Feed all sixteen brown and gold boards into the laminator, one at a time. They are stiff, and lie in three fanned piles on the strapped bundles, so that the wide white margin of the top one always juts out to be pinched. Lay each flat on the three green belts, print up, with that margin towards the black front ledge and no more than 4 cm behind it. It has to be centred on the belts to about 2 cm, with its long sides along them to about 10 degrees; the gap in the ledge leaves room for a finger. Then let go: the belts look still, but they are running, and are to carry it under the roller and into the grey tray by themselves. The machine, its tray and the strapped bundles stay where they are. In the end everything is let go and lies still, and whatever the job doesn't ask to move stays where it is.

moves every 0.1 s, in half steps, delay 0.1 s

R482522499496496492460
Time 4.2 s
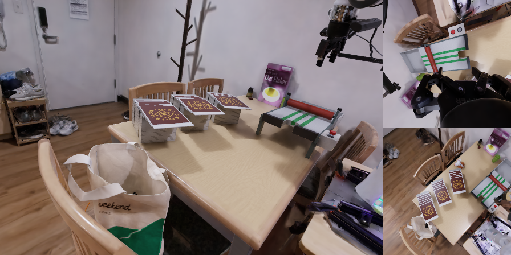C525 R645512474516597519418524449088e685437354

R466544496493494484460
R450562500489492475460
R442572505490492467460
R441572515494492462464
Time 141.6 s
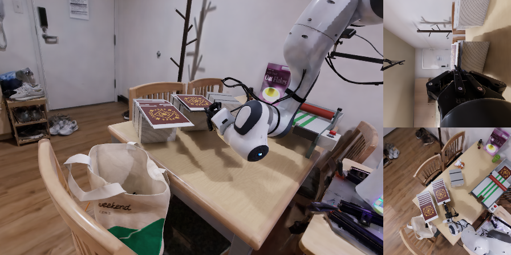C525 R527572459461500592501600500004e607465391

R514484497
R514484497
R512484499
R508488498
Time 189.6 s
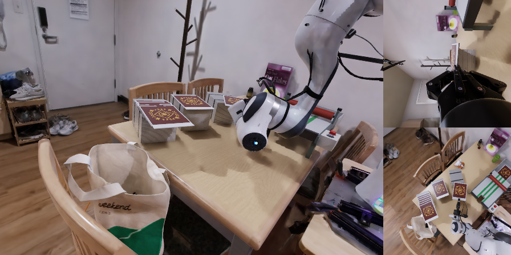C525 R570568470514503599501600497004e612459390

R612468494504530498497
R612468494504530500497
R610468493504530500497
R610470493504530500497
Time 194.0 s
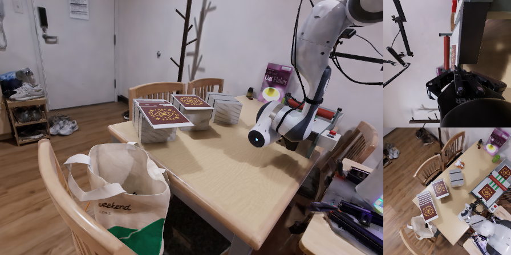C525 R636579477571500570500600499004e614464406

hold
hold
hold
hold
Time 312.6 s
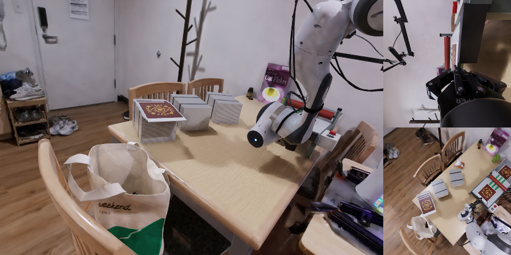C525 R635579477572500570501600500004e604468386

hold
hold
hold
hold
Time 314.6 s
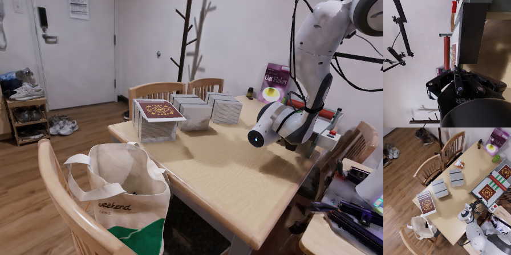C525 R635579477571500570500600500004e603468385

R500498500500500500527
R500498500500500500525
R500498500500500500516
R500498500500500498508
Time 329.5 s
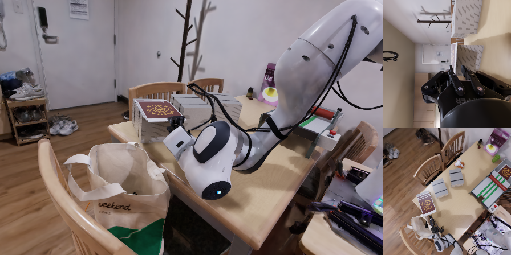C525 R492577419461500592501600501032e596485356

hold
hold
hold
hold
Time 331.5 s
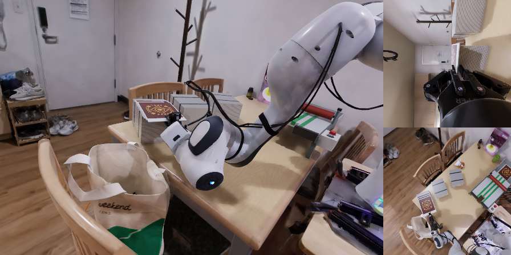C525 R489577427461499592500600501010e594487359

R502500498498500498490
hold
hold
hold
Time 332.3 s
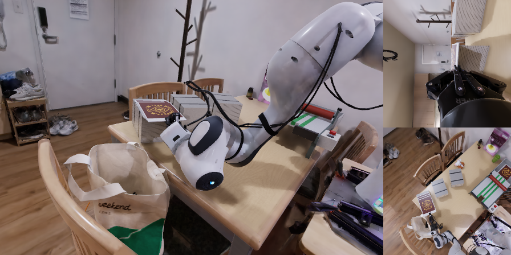C525 R489577427461500592501600501004e594487359

R504498498
R504498498
R504488500
R504478500
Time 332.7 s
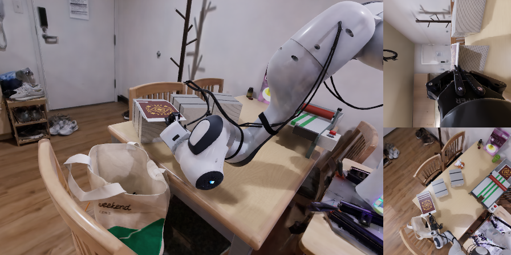C525 R488577426461501592501600500004e595487359

R508466492
R515454487
R515462489
R514472493
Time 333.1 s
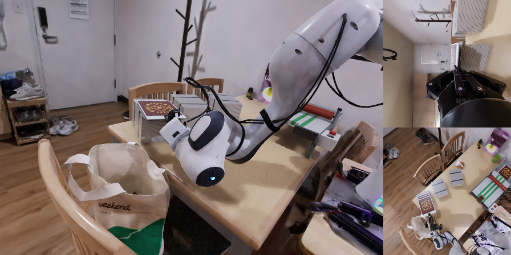C525 R488573425460502592502600499004e595484359

R514482497
R514490499
R512492499
R508492498
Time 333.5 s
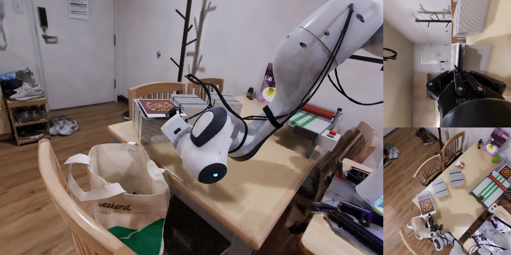C525 R489572425461502592502600499004e596482359

R506490500
R504488502504502504497
R504490504
R502494502
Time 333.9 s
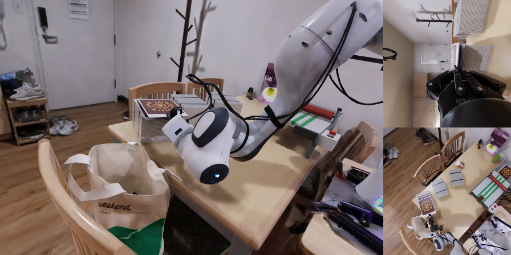C525 R490571424460501592502600500004e597482359

hold
hold
hold
hold
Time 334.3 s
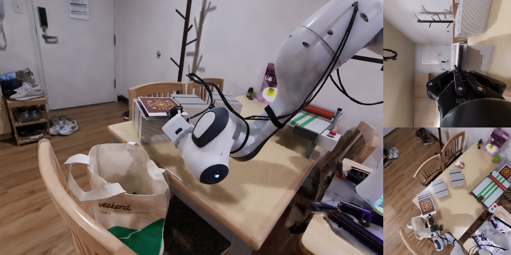C525 R490570424461500592501600500004e597482358

R502504502
R500504502
hold
hold
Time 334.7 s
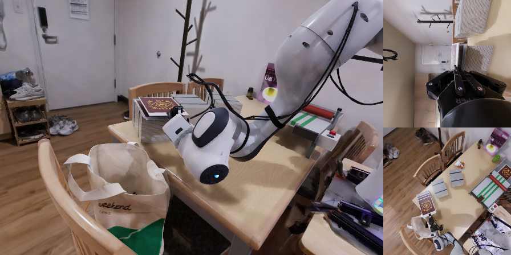C525 R490570425461500592501600500004e597482358

hold
hold
hold
hold
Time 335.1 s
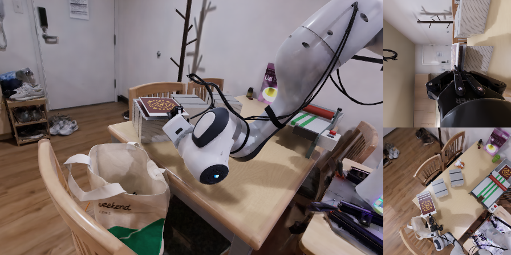C525 R490571425461500592501600500004e597482358

hold
hold
hold
hold
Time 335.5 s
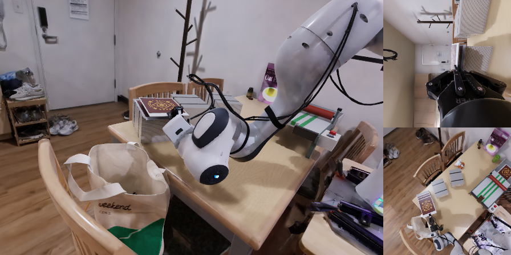C525 R490571425461500592501600500004e597482358

hold
hold
hold
hold
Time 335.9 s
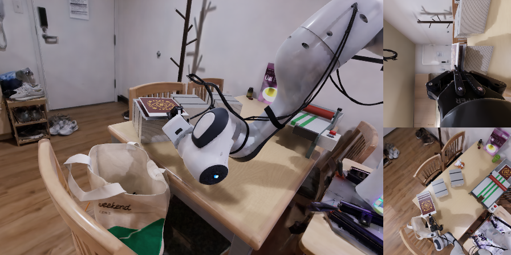C525 R490571425461500592501600500004e597482358

hold
hold
hold
hold
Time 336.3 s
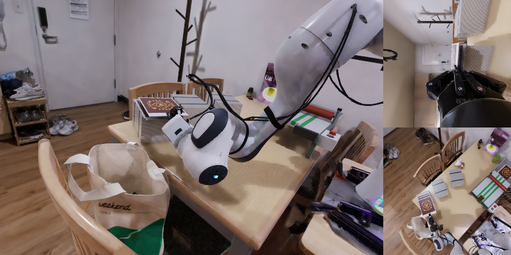C525 R490571425461500592501600500004e596482358

hold
hold
hold
hold
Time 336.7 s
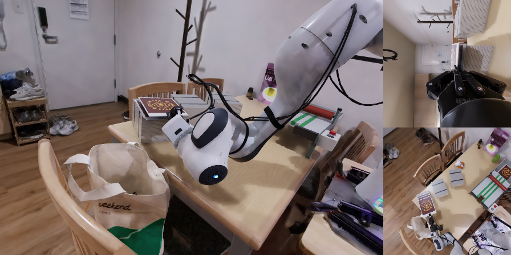C525 R490571425461500592501600500004e596482358

hold
hold
hold
hold
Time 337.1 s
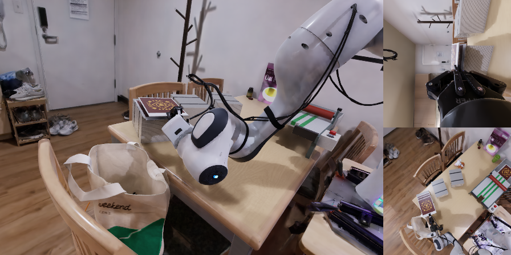C525 R490571425461500592501600500004e596482358

hold
hold
hold
R528490503500506500497
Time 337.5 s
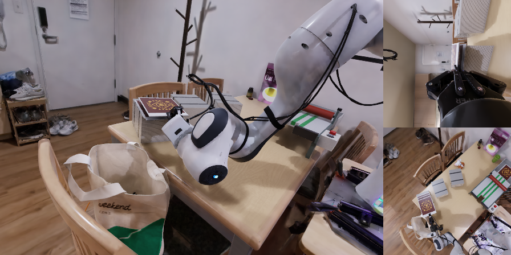C525 R490571425461500592501600500004e596482358

R556480509500512500497
R579476514500516500497
R595472515500516498497
R605474519498516498497
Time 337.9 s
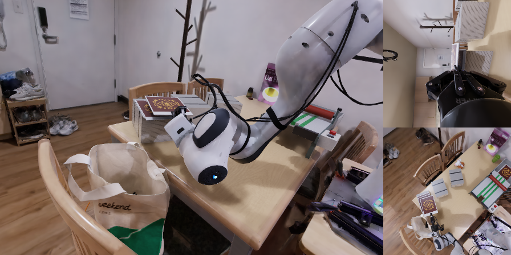C525 R497569427468498595500600502004e597480358

R609476521498518498497
R611478523496518498497
R611478523496518500497
R609478523498516500497
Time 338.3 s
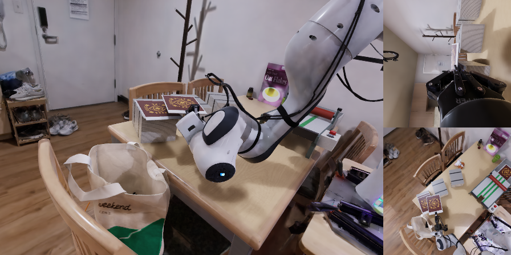C525 R510567431479499598502600502004e600475358

R609478523498516500497
R609480525498516502497
R609480525496518502497
R609480523496518502497
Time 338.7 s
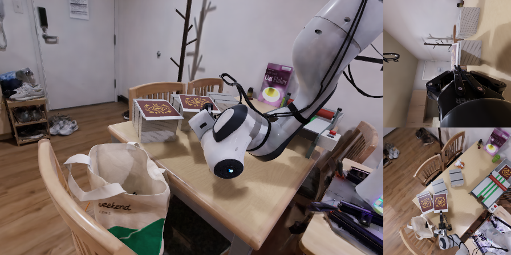C525 R524566436489498599504600502004e602471359

R607480523496518502497
R607480523496518502497
R607480525498518504497
R607482525498518504497
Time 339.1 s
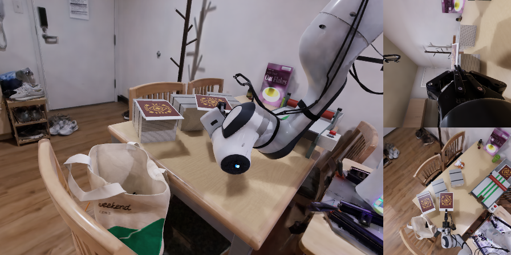C525 R538565440500498600505600502004e605467360

R607482527496520504497
R605484527496520504497
R605484529496520504497
R605484529496520504497
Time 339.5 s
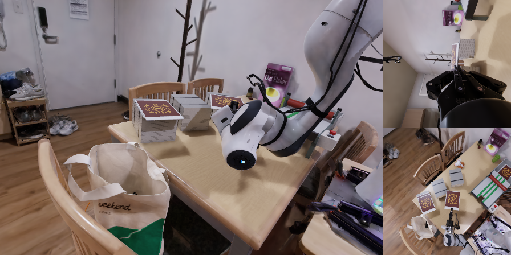C525 R552564445511498599505600502004e607464362

R605484527496522504497
R605486527496522506497
R603486527496522506497
R603486527496522506497
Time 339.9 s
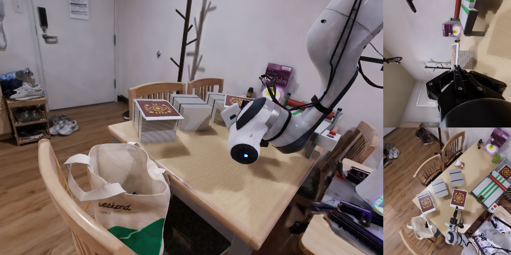C525 R567563449524498597505600501004e609461364

R603486527498522506497
R603488527498522506497
R603488525498522506497e528466537
R603490525498522506497e528468539
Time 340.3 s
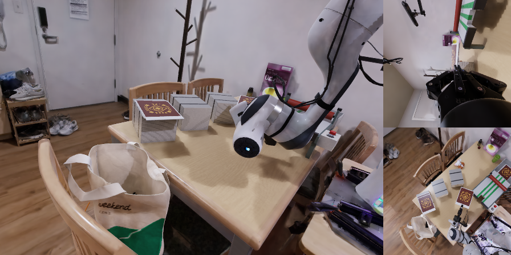C525 R580562454535498593505600500004e610459368

R603492525498524506497
R601494523498524508497
R599494521498524508497
R599494523498522508497
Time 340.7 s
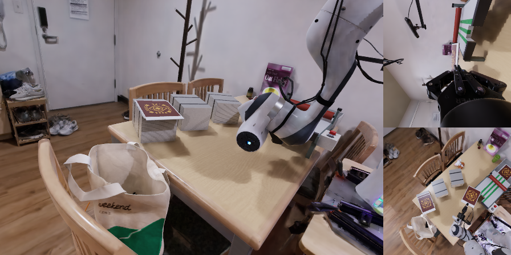C525 R593563458546498589505600500004e611458372

R599494525498522506497
R601498525498522508497
R599502527500522508497
R599508527498522508497
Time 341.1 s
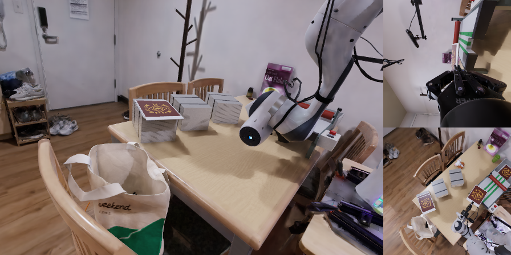C525 R608562463558497581505600500004e612457376

R597514529498522510497
R593524531498520510497
R591532532498518510497
R584544534498514510497
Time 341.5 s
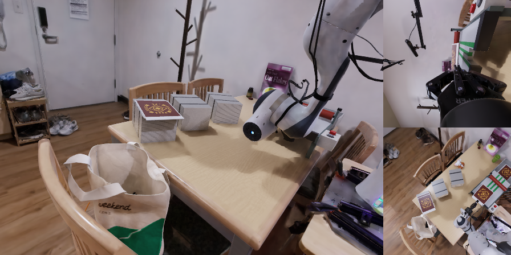C525 R622563468567497574504600500004e612458381

R576550534500512508497
R555544525500508508497
R539546524500502506497
R525546521
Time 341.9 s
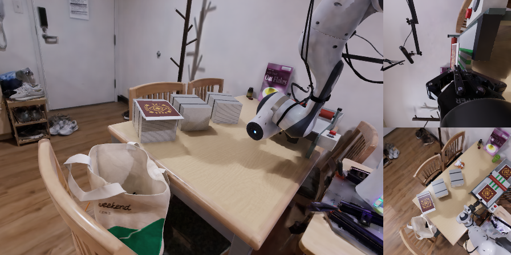C525 R632568472572498569503600500004e610460385

R519544523500498506497
R513540525500496506497
R507532524500496506497
R503528522500496506497
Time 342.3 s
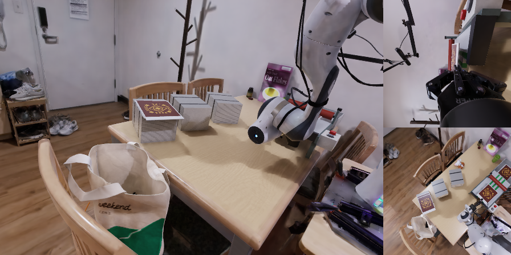C525 R635573473573498568503600500004e607463386

R501526522500494506497
R499528522500494506497
R499530522500494506497
R501530522500494504497
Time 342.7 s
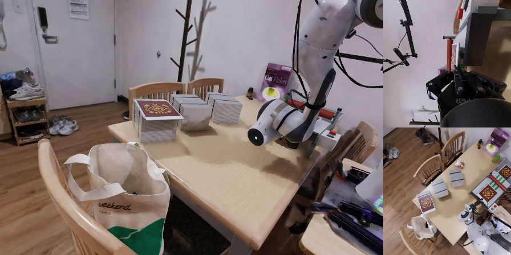C525 R636575474573498568503600500004e606466387

R499526520500494504497
R499522518498494506497
R497518516498494506497
R495514516498494506497
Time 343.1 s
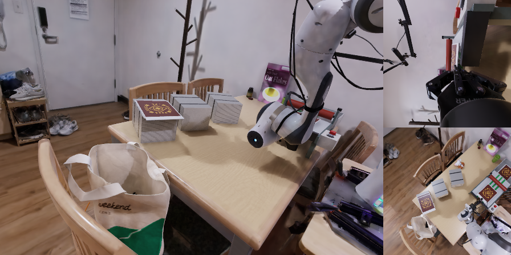C525 R636577475573497568503600500004e605467388

R495512516500494506497
R495512516498494506497
R497510512498496504497
R500506506
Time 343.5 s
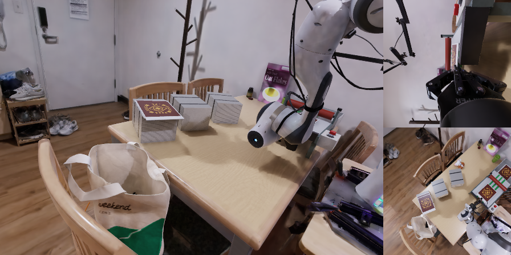C525 R636578476572499570502600500004e605467388

hold
hold
hold
R498500496
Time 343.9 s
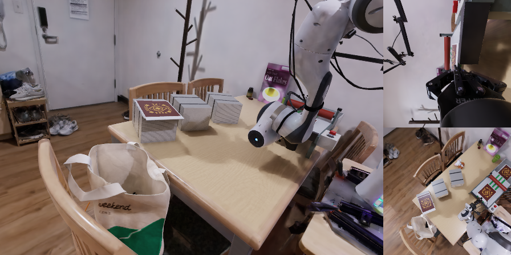C525 R636579477572500570501600499004e605467389

hold
hold
hold
hold
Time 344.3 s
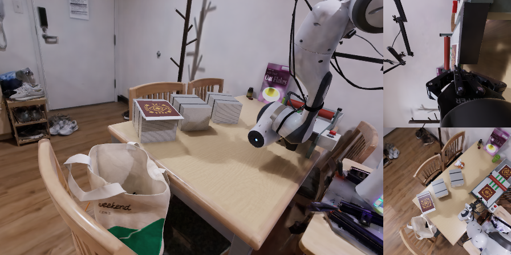C525 R636579477571500570501600499004e605467389

hold
hold
hold
hold
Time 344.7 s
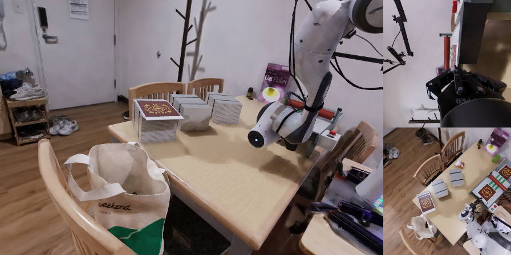C525 R635579477571500570501600499004e605467389

hold
hold
hold
hold
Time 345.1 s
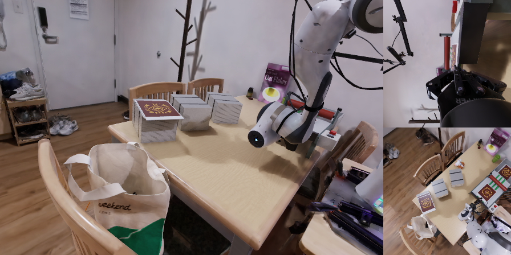C525 R635579477571500570501600499004e605467389

hold
hold
R502496500502500500527
R502496500502500500527
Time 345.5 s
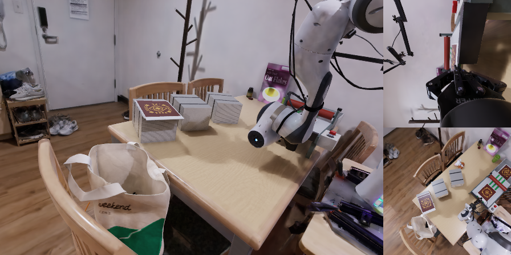C525 R636579477571500570501600499006e605467389

R502496500502500500525
R502498500500500500516
R502498498500500500508
hold
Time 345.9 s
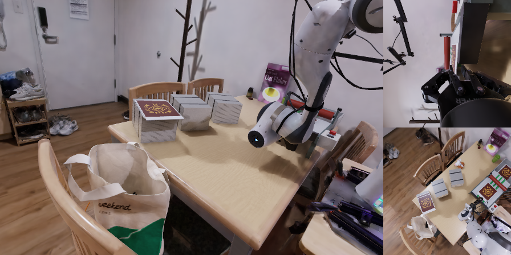C525 R636579477571500570501600499031e605467389

hold
hold
hold
hold
